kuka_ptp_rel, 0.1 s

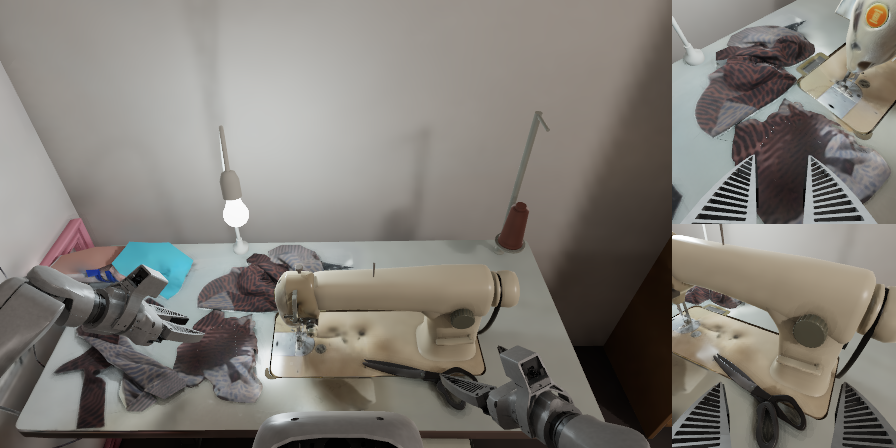R joints -126 -15 36 -167 18 -54 29, 359 -248 140, 77 27 -57, 40 -91 9, 116. L joints 89 72 -23 -118 -38 57 -49, 474 326 108, 41 -40 -82, -70 -71 0, 50. Camera -132 -7 942, 75 2 -67, 0 -100 -2

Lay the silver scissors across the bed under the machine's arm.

R: PTP_REL {A1 2.13, A2 -4.59, A3 1.22, A4 2.00, A5 1.03, A6 -2.11, A7 2.80}
R: GRIP(114.2)
L: GRIP(49.8)
